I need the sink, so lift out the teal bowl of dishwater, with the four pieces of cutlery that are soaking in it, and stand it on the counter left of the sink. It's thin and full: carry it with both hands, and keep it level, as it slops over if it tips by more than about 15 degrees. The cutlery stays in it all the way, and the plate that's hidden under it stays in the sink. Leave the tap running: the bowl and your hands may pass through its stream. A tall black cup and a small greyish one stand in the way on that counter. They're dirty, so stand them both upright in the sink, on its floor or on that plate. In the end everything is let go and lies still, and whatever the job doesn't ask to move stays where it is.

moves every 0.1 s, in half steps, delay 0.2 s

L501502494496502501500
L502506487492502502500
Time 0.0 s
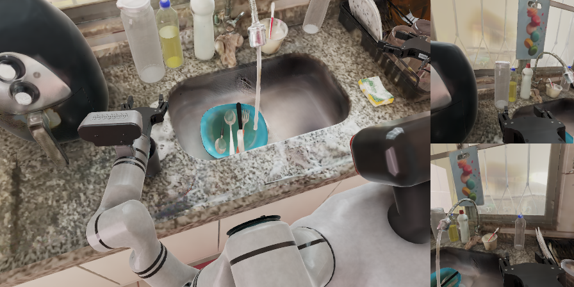C559 R613635413447528580584501555064e649651313 L460634361496527596600497505065e491651261

L502512467478504504494
L503518451469508506494
L500518445463510511491
L501522443461510509494
L503520442463512511492
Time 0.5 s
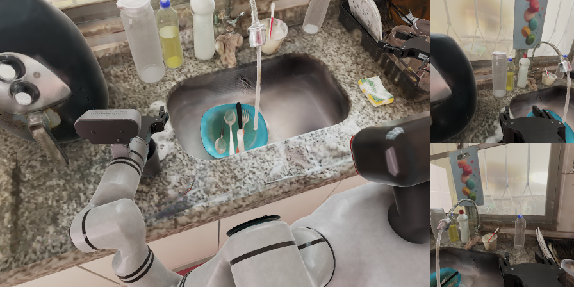C559 R613635413447528580584501555064e649651313 L462638354500543590600499501058e482646258

L504518444465512509495
L500510467479506506500
L501508473481506506495
L504512469478506504495
L503508471481506506500
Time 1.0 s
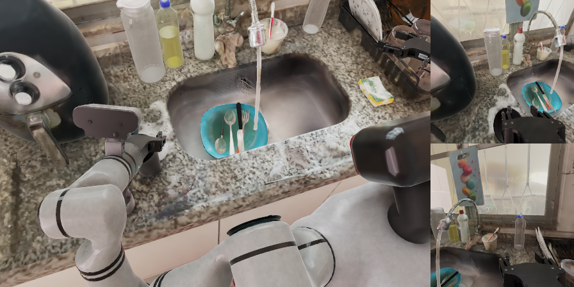C559 R613635413447528580584501555064e649651313 L462643341503567575600504492049e468633254

L502508477485506505500
L501506482488504502500
L501504484490502502500e487472484
L501504485490504502500e486470482
L499506484490502502500
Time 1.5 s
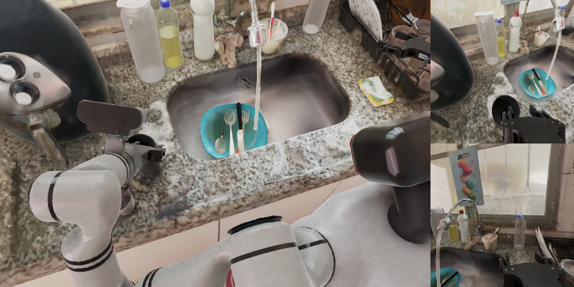C559 R613635413447528580584501555064e649651313 L463645335504577564599506487045e462626254

L499506486490502502500
L501506485490502502500
L501500494
Le498490490
Le500494490
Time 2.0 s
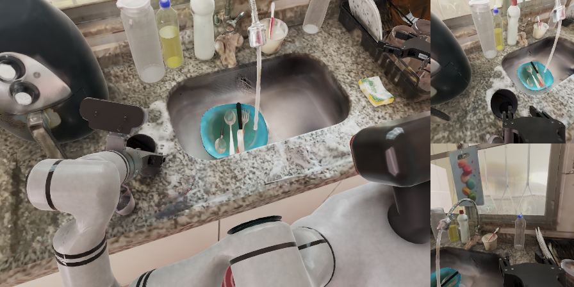C559 R613635413447528580584501555064e649651313 L463646332504582558599506485045e460621252

hold
hold
hold
L500516510
L502532522
L504544532
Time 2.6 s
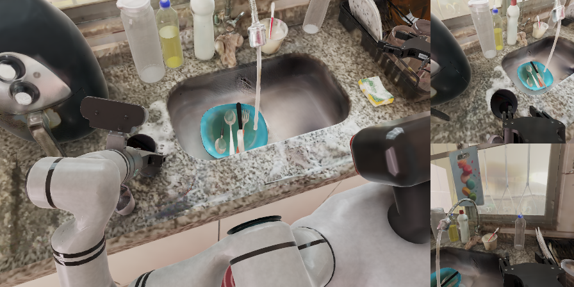C559 R613635413447528580584501555064e649651313 L463647332504582557599506485045e460620252

L505550536
L506552529
L504548522
L502528510
L500508502502500500460
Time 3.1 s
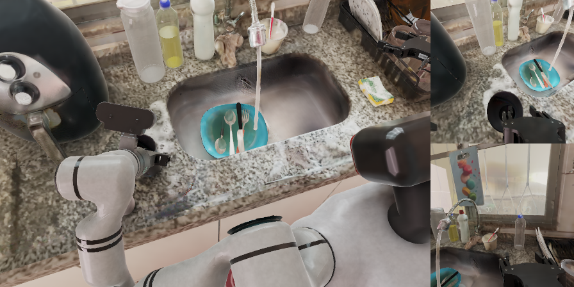C559 R613635413447528580584501555064e649651313 L464659339504582557599506484045e463627254

L500500502502502500460
L500500500500500500468
L498498502500500500487
L498498502500500502495
L500498502500500502495
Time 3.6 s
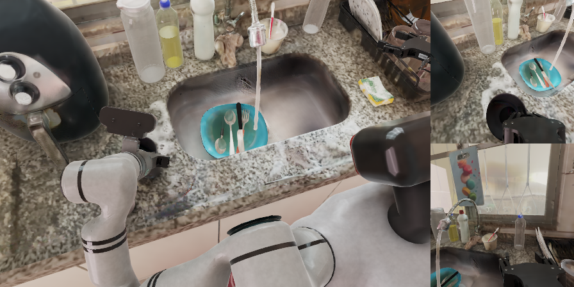C559 R613635413447528580584501555064e649651313 L464661339504582557599506484006e465630254

L502500502500500500495
L500488500
L500474500
L498452500
L498440500
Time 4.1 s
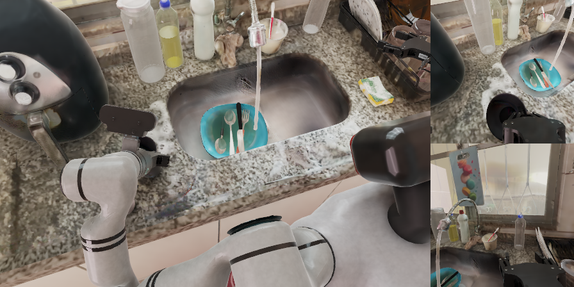C559 R613635413447528580584501555064e649651313 L464660339504582557599506484005e464628255

L498460502
L498488502
hold
hold
L516500507500502500495
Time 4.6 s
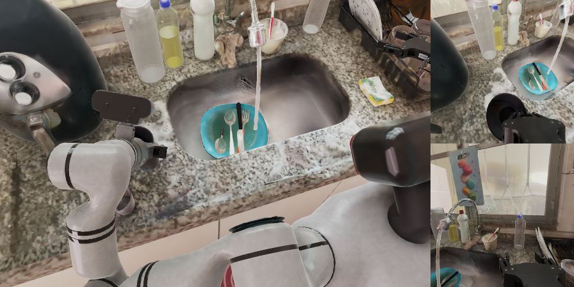C559 R613635413447528580584501555064e649651313 L464651339504582557599506484005e460623258

L531500514500504500495
L550498525500508500495
L559498531500508502495
L561498531502510502495
L561498531502510500495
L563500533500508500495
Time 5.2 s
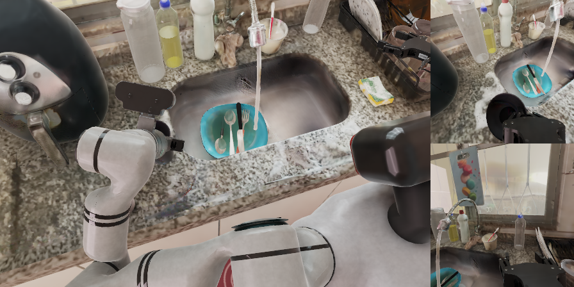C559 R613635413447528580584501555064e649651313 L475651345507582557598506480005e460623265

L566498534500510502495
L566496534502510502495
L564496535502510500495
L563498533500510500495
L566498534500508500495
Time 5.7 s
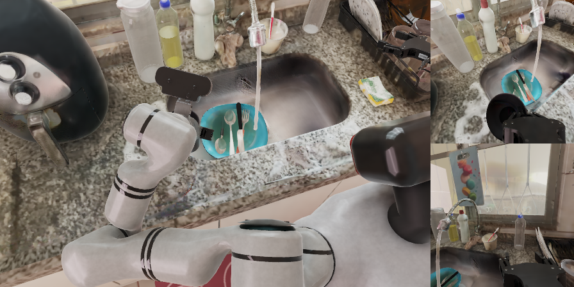C559 R613635413447528580584501555064e649651313 L491652353511582556596506472005e461622278

L566498534502508502495
L566498534502510502495
L567498532500510500495
L568496534500508500495
L565496532502510500495
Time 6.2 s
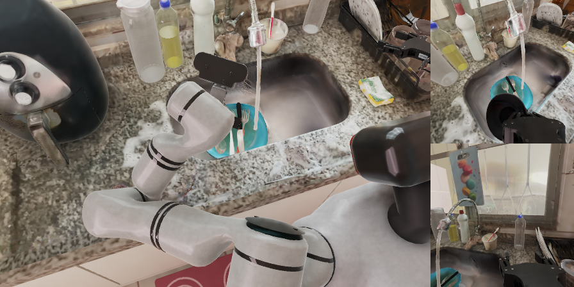C559 R613635413447528580584501555064e649651313 L507652361515582555594506465005e466621293

L565498532502510500495
L568498534500508500495
L570496534500510500495
L568496534502510500495
L567498532502508500495
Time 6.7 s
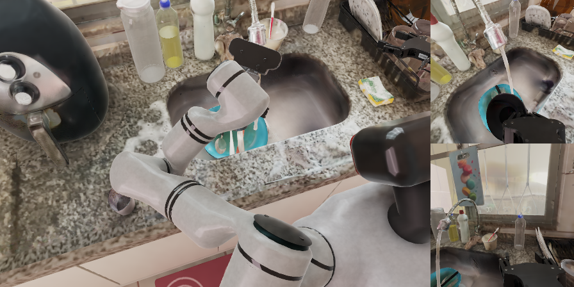C559 R613635413447528580584501555064e649651313 L522652369518582554591506459005e473619305

L569498532502508498495
L569498532500510498495
L567498532500510500495
L567498532502510500495
L569498530502510500495
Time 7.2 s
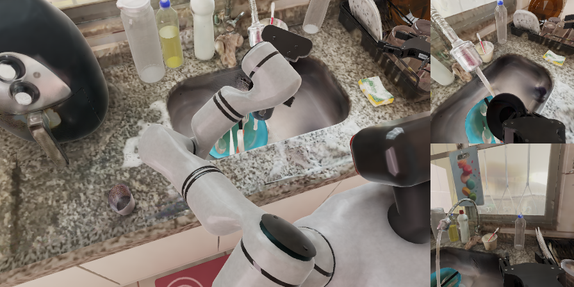C559 R613635413447528580584501555064e649651313 L539652377523582552588506453005e484617315

L569498530500508500495
L569498532500510500495
L569498532502510500495
L567498530502508500495
L568498528500510500495
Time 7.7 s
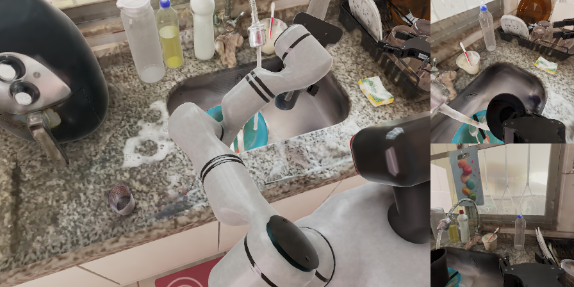C559 R613635413447528580584501555064e649651313 L555652386527582550584506446005e496613323

L569500530500510500495
L571502529500510500495
L569504530502510500495
L559524523502508500495
L550544519500506500495
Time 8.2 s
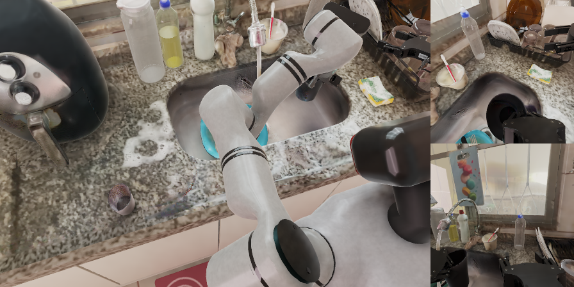C559 R613635413447528580584501555064e649651313 L573652395531582548579506439005e510609327

L544552516
L528556509
L513566502
L502574500e492528491
L502574498e490524492
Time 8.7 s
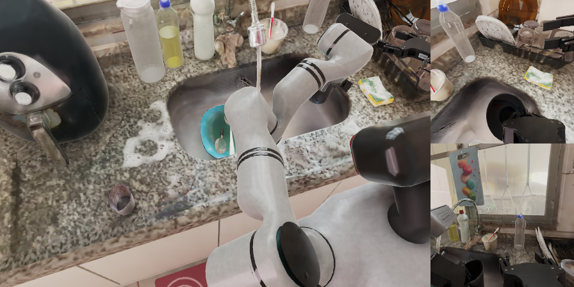C559 R613635413447528580584501555064e649651313 L584664399532582548577507436005e519611327

L502570498
L500572498
L500568498
L502558498
L502548498e497506496
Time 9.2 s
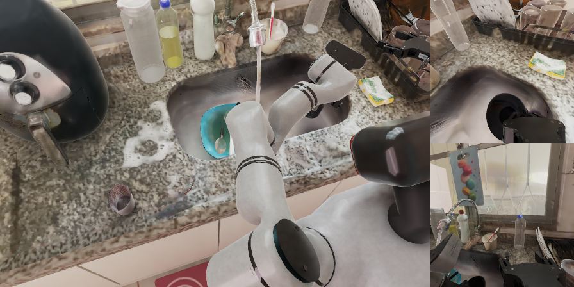C559 R613635413447528580584501555064e649651313 L584682400532582547577507436005e519618324

L502538498e496500501
L500524502
L502514502
L504516497
L500516498
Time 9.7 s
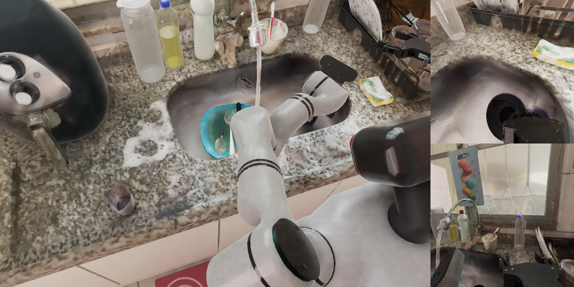C559 R613635413447528580584501555064e649651313 L584692400532582547577507436005e520620323

L500518498e494494503
L500516498e495490505
L500510502
L500512502
L502508500500502500529
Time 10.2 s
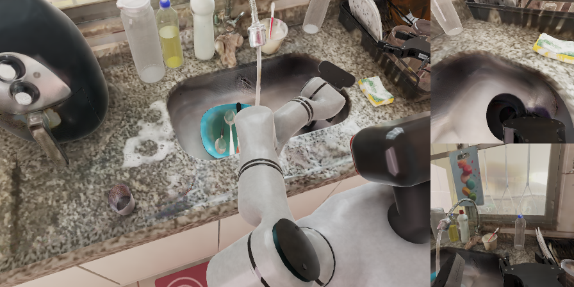C559 R613635413447528580584501555064e649651313 L583696399532582547577506436005e520620323

L504502497500502498529
L502500500500500498522
L500500500500500500505
hold
hold
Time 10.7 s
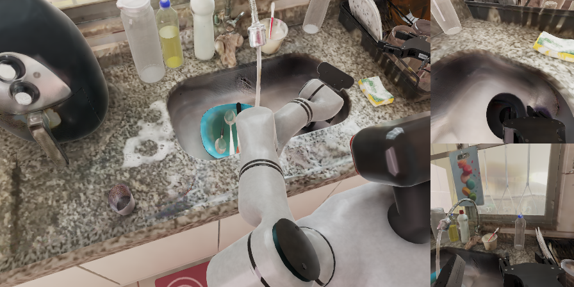C559 R613635413447528580584501555064e649651313 L584698399533582547576506436033e520620323

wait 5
L497474494
L492450489
L468430484
L449422477
L433442480
L427466479
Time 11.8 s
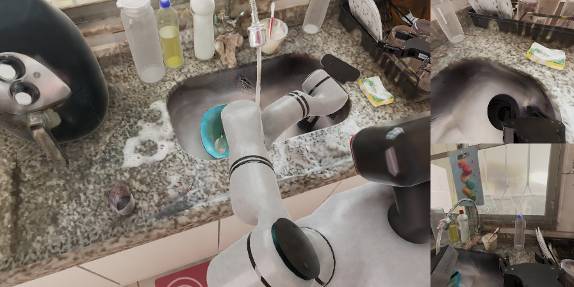C559 R613635413447528580584501555064e649651313 L583688396534582547576505435033e514618325

L428476477
L430478477
L432476476
L432476476
L432478474
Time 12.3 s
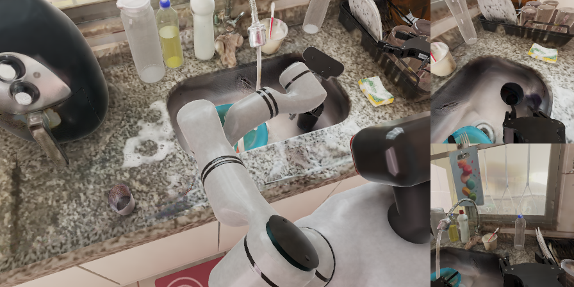C559 R613635413447528580584501555064e649651313 L566676388533582547576507435033e494614322

L430478473
L432478474
L434480472
L433482468
L433484468
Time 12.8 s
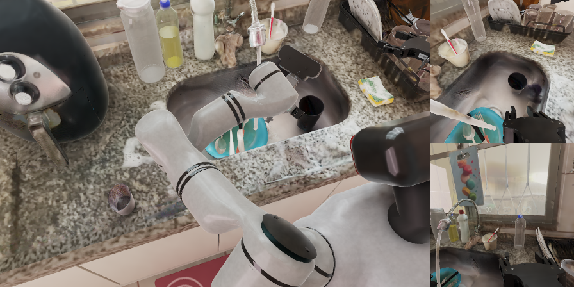C559 R613635413447528580584501555064e649651313 L551669381533582547576507435033e479612314

L433486468
L434488464
L434488464500496500500
L436490461500494500500
L435492459500494500500e463504436
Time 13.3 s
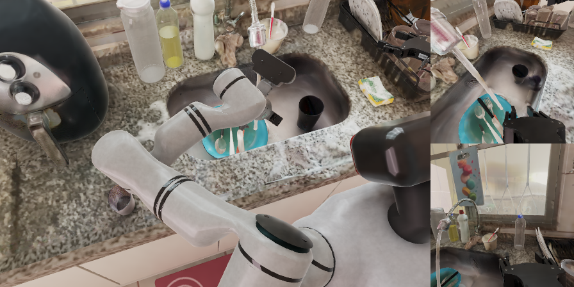C559 R613635413447528580584501555064e649651313 L535664372533582547576507435033e467609303

L437494459500494500500e467504433
L437498457498492500500
L438498455500492500500
L438498455500494500500
L438502453500494500500
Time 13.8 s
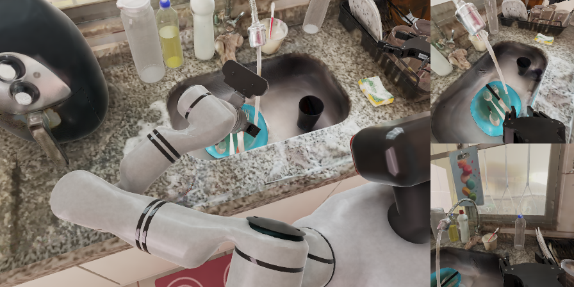C559 R613635413447528580584501555064e649651313 L521662363531581549579507439033e458608288

L440500454500492500500
L442502452498492500500
L440502452500494500500
L440502450500494498500e505500411
L442504450498492498500e512500416
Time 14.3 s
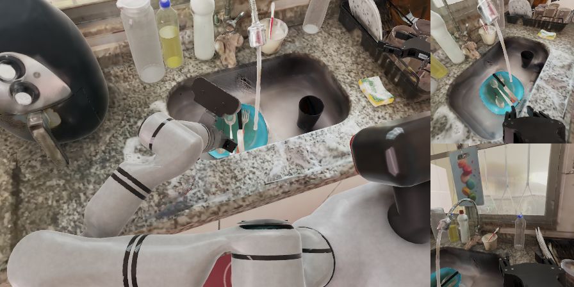C559 R613635413447528580584501555064e649651313 L505661351529580552581509442033e453604265

L444504450498490498500
L442502450500492498500
L444504450500492498500
L444504450498490498500
L444502450498492498500
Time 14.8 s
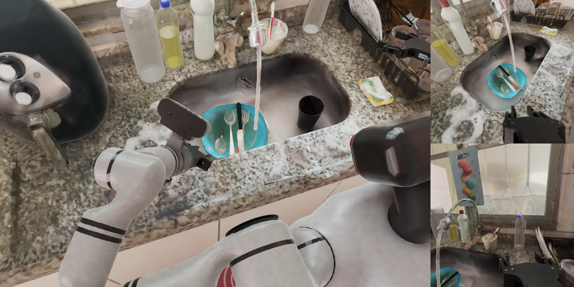C559 R613635413447528580584501555064e649651313 L492660340527580554583509445033e456603246

L444502450500492498500
L446502451500492498500
L446502449500492498500
L446500451500492498500
L446502451499492496500e525512473
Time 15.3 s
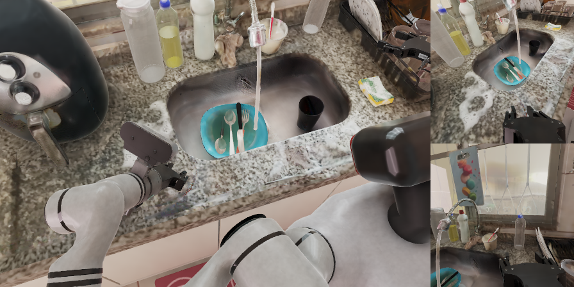C559 R613635413447528580584501555064e649651313 L476660327523579556586510450033e464602230

L446500451500494498500e522514477
L448500453500492498500
L448500453500492498500
L451500456502494498500
L458498463
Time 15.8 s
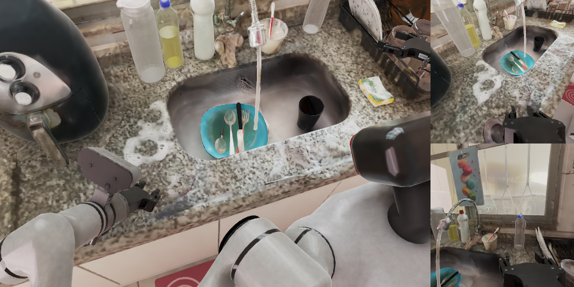C559 R613635413447528580584501555064e649651313 L462659315521579557589510454033e470604223

L468498471500496498500
L473500477
L478500480500496500500
L482498483
L485500487
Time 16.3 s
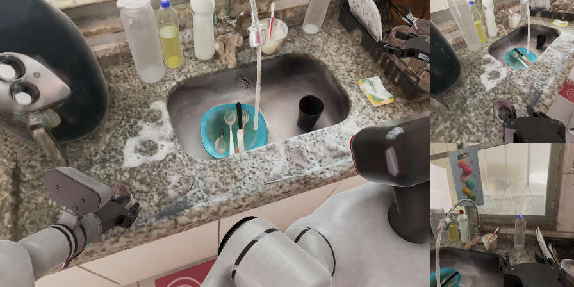C559 R613635413447528580584501555064e649651313 L453659307520579558590509457033e471604222

L486500489
L488498490
L490498492
L488498492502498500500
L491498494
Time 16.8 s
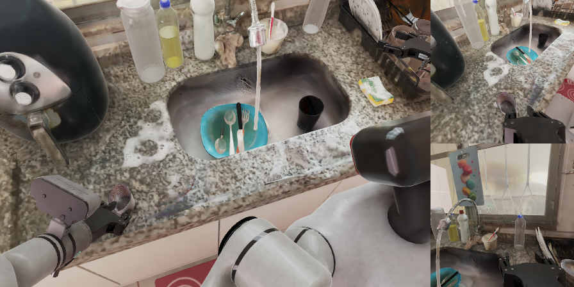C559 R613635413447528580584501555064e649651313 L449659304519579558590509458033e472603221

L495500495
hold
hold
hold
hold
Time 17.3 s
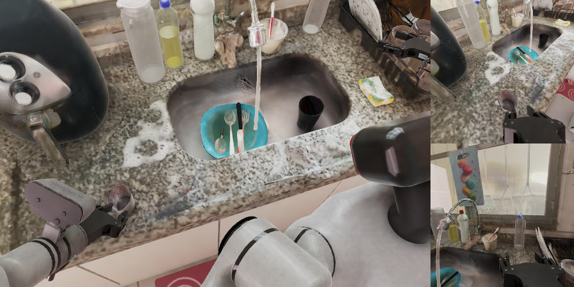C559 R613635413447528580584501555064e649651313 L448659303519578559591509459033e472604221

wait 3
L505514513
L509528525
L513542534
L513550536
L510552531
L506548521
L504528511
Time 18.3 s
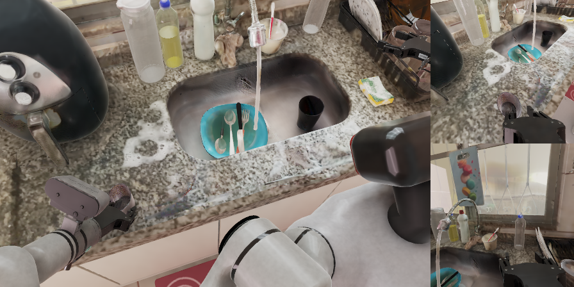C559 R613635413447528580584501555064e649651313 L450668309519579559591509459033e471609223

L504516499498500500466
L499500504500500502466
L500500502500500500480
L500500502500500500494
L500500502500500500494
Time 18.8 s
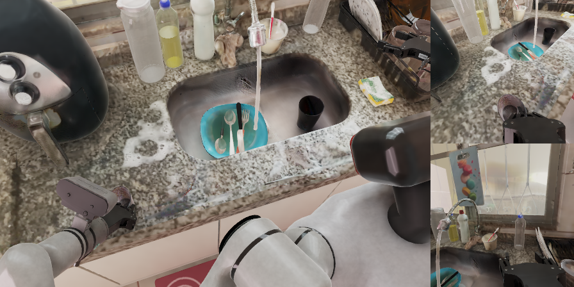C559 R613635413447528580584501555064e649651313 L450673311518578559591510459006e471612224

L500500502500500500494
L500488502
L500474502
L500452500
L500440498
L500464498
